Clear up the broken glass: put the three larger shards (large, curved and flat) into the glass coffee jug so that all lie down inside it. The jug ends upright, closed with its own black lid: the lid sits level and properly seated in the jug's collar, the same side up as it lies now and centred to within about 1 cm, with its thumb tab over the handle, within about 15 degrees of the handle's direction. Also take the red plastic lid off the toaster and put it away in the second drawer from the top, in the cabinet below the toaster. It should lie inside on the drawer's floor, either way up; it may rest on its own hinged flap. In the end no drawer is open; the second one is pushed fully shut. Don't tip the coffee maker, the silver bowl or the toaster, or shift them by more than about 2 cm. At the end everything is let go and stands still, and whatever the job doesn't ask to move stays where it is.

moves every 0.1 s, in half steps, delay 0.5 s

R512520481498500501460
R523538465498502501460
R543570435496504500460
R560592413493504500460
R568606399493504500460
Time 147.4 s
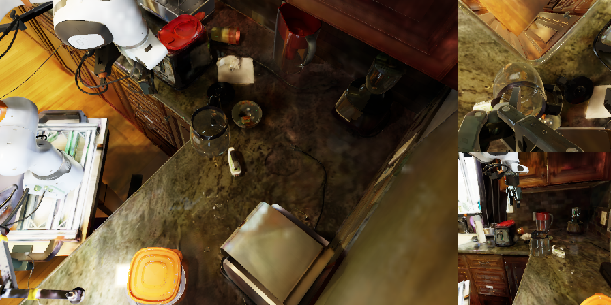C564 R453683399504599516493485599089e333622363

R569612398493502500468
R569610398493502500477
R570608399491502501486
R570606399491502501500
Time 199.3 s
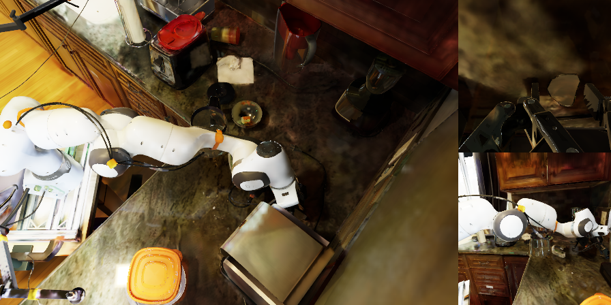C564 R569769321538587469563500578052e427696355

R496504500500500500468
R496504500500500500468
R496504500
R496504500
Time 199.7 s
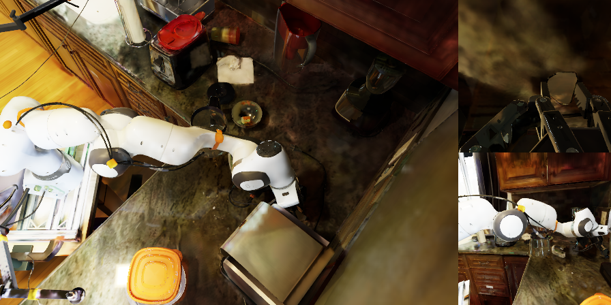C564 R569769321538587469563500578033e427696355

R496504500
R496504500
R496504500
R496504500
R496504500
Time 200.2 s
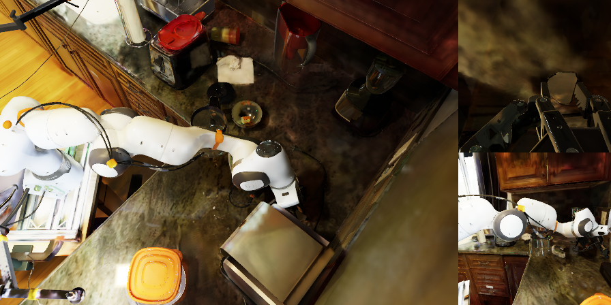C564 R570769321539587469562500578033e427695355

R496504500
R496504500
R496504500
R496504500
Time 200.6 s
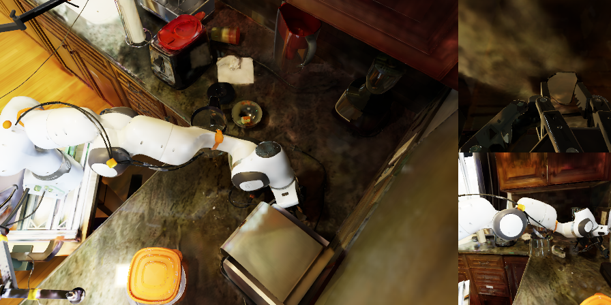C564 R570768321539587469562500578033e427694355

R496504500
R490476506
R481448511
R459420541499498505490
R440396567498494508490
R415388591496490512490
R397390604495488515490
R383398605493486516490
R377406602492486514490
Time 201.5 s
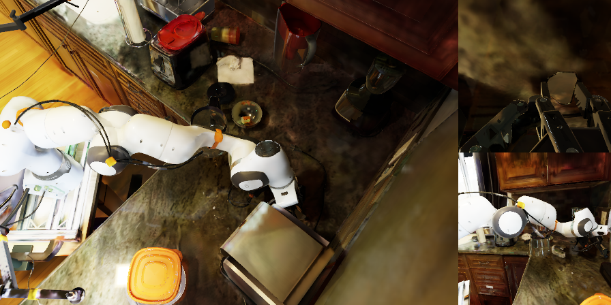C564 R568767323538587470562500578033e426688357

R376410596492486514490
R375410591492488514490
R375408587496484516490
R375404584501478521490
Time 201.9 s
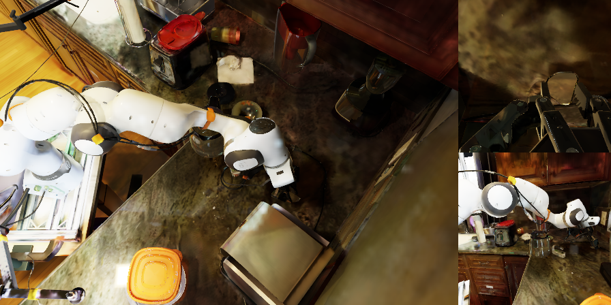C564 R559753339535589472556503583033e420669363

R378402580504472523490
R381398581508466525490
R382398580511464526490
R383398582513462525490
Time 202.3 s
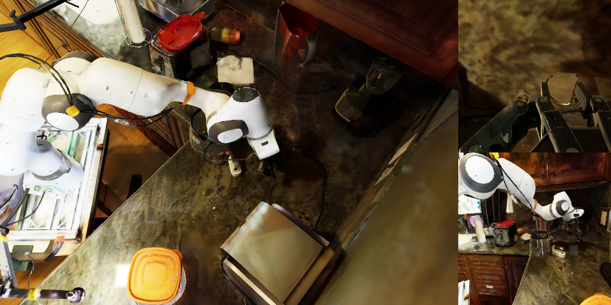C564 R543744356531591474548508587033e409651369

R385404581514462527490
R384410579514462527490
R381436578513454525490
R380460576513446525490
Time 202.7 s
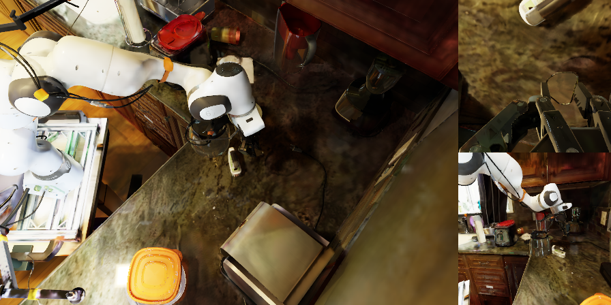C564 R525733370523596482532510594033e396639370

R396488560510448520490
R415504544508454516490
R444504524505466509490
R468500512503476505490
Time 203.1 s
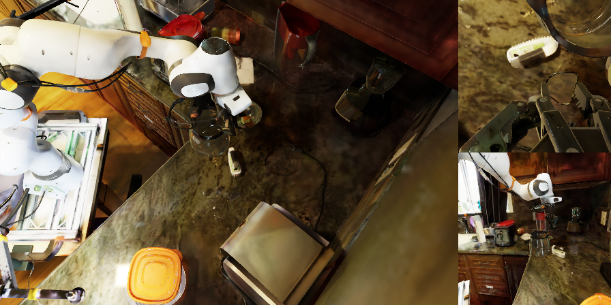C564 R507723385511599492511506599033e385631370

R490486503503486501490
R507476500503494498490
R518470499
R522468498
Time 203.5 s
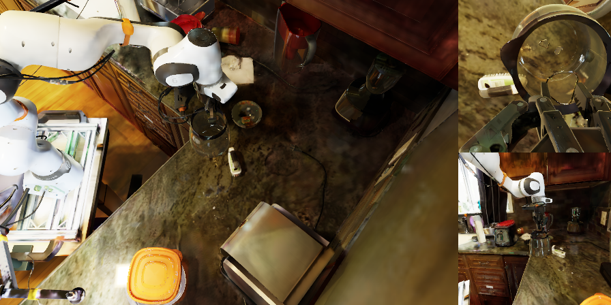C564 R491726394501600498485502599033e378628369

R524468497
R523470496
R523472496
R521478497
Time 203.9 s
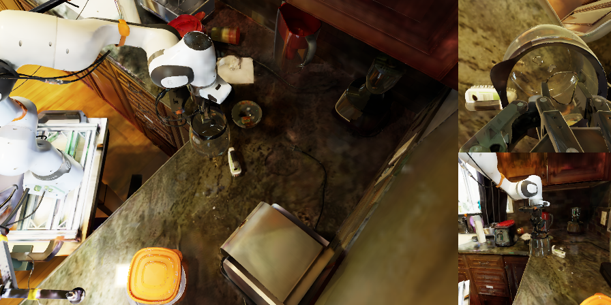C564 R486728395498600499479501598033e376627369

R513488499
R505498501
R501504502
R499506503
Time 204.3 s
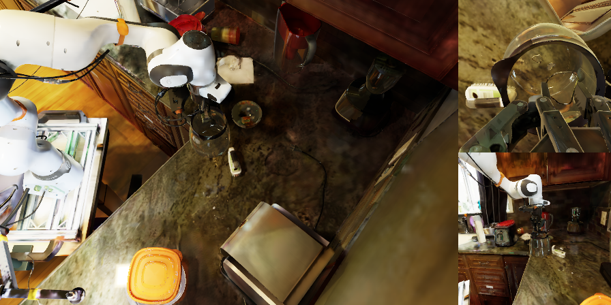C564 R488725395500600500479500598033e375627369

R501506502
R503506501
R503506501
R503504501
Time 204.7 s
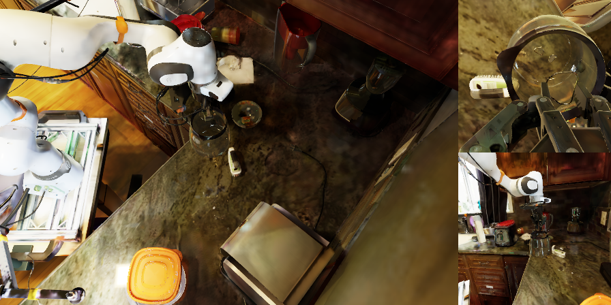C564 R489723394501600500479500598033e375627369

hold
hold
hold
hold
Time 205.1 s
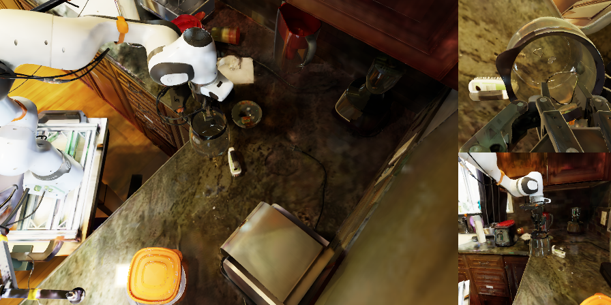C564 R489724395500600500479500598033e376627369

hold
R498516497
R498534497497500499490
R498572497
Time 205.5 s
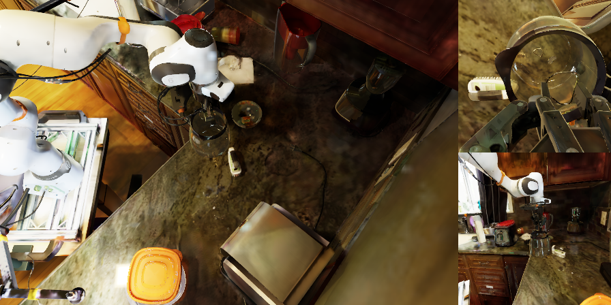C564 R490724395500600500479500598033e377627369

R500606496
R502612496
R501604495
R501576495
R503550493499500494490
R503524493499498494490
R503510493498498492490
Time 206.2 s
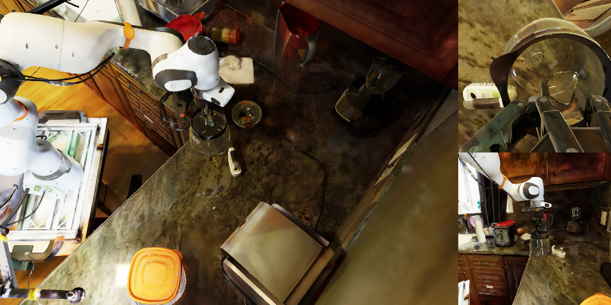C564 R489735395498600500479500598033e380628370

R502504496498498492490
R502504496498498492490
R500504496499498494490
R500504496499498494490
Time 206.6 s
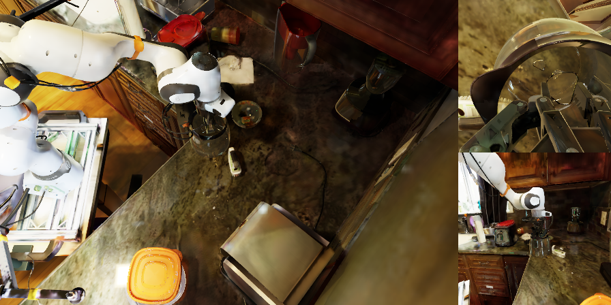C564 R489745395497600500479499598033e384630370

R497504495
R496500493
R495496496
R495492496
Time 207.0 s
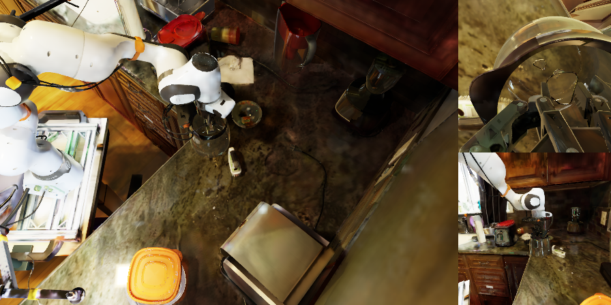C564 R490745395498600500479499598033e384631370

R496492498
R497494499
hold
hold
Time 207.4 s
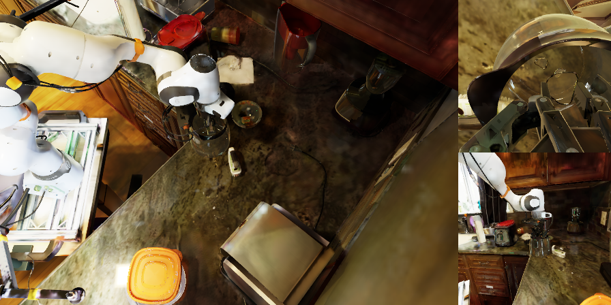C564 R490746394500600500478500598033e384630370

hold
R500502500498500501514
R502502499500500500506
R501502502500500500506
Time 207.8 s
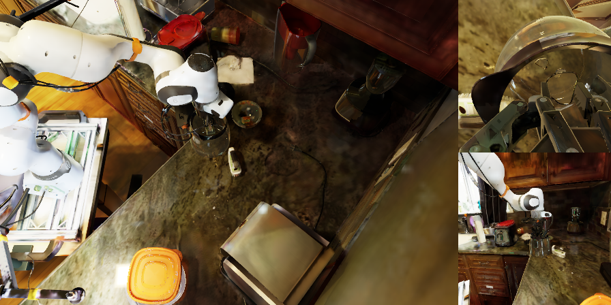C564 R489745394501600500478501598033e383630370

hold
hold
hold
hold
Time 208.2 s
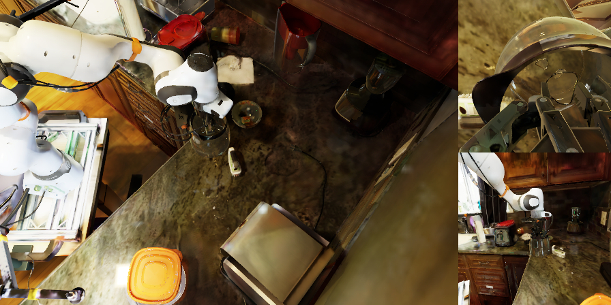C564 R489745394501600499478501598038e383630370

hold
hold
hold
R501474502
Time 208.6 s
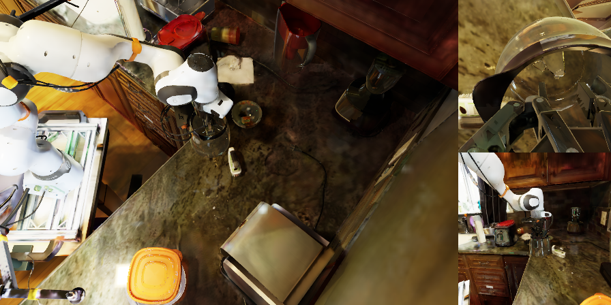C564 R489745394501600499478501598038e382630370

R501444502
R501398502
R498358501
R513358529500486500500
R532372560502470499500
R550422598503452498508
R566466621503440498508
R571510634506444499506
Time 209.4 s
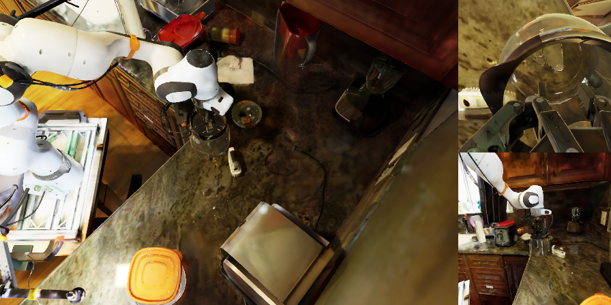C564 R490736394502600499478501598038e380629370

R574540640510450501500
R573558641514456503500
R572564643515460502500
R574568642519462500500
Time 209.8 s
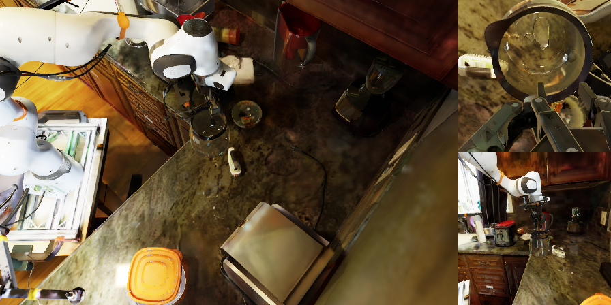C564 R495719405507600501460502592047e379629371

R575572641522460501500
R579590620517454501500
R585604603513448502500
R590624565497440502500
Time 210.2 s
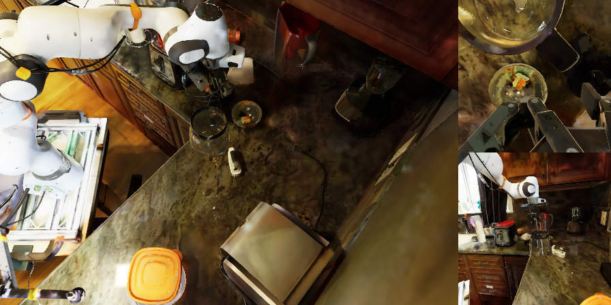C564 R502726425506600506439499579046e389635376

R591638534484434500500
R580626505477440500500
R568606492478450502500
R553572487482464501500
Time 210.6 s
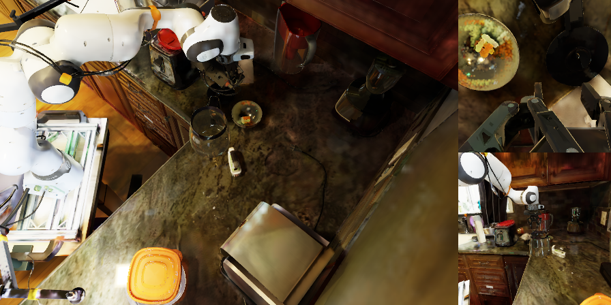C564 R510737442504599513423495563046e402647382

R542544484487474501500
R531518489491486501500
R519504493496492500500
R513498495
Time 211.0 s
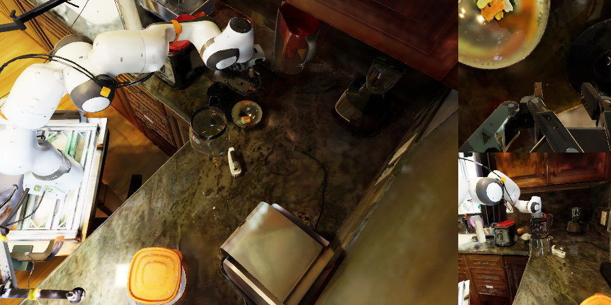C564 R519757446501600506407499537046e413663388

R508498493
R505498492
R502500492
R503502493
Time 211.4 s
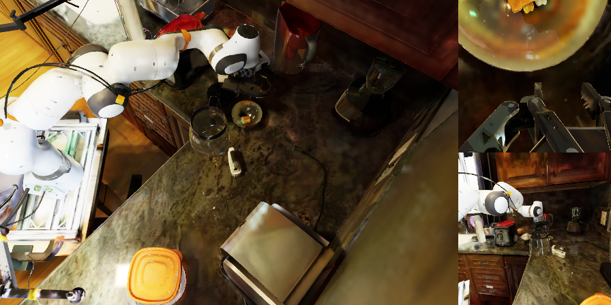C564 R523763444502600502404501528046e417672390

R502502496
R503504498
R503502501
hold
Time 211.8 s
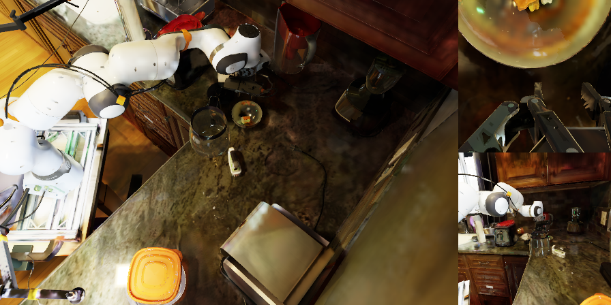C564 R524762444501600501404501527046e418673390

hold
hold
hold
hold
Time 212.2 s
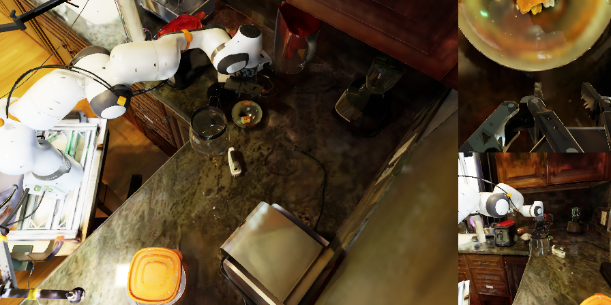C564 R524763444501600501404501527046e418674391

hold
R495512496
R493524492
R488534496
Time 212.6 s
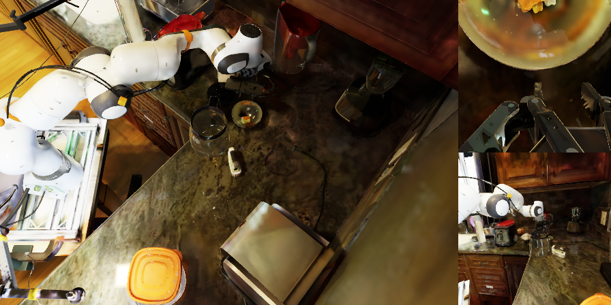C564 R525763444501600501404501527046e418675391

R483540499
R474532507
R465522512
R451510515
R437498519
R425496519
R418496519
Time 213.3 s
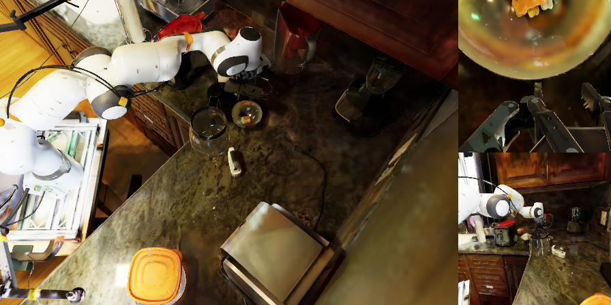C564 R523767443499600500404500527046e418675391

R422496514
R429496510
R441496503
R453496500
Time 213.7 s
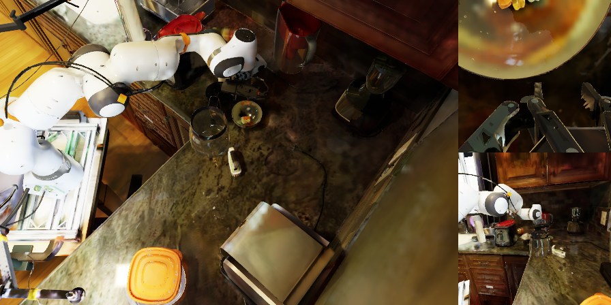C564 R518769446500600500403500525046e416671391

R464486498
R473478498
R478456499
R481440500
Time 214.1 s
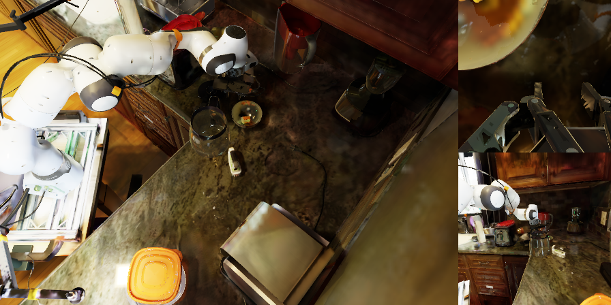C564 R511769449500600500403500525046e414665391

R464426498502506499500
R445422493501508502500
R405434485498514504500
R370446478496520505500
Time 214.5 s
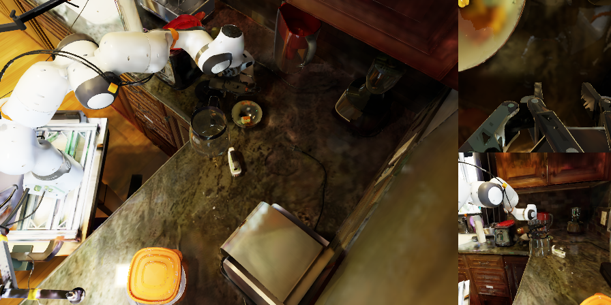C564 R509768449500600499403500525046e412662391

R343466464494528506500
R328478451492536507500
R344490447493536504500
R363498447497536502500
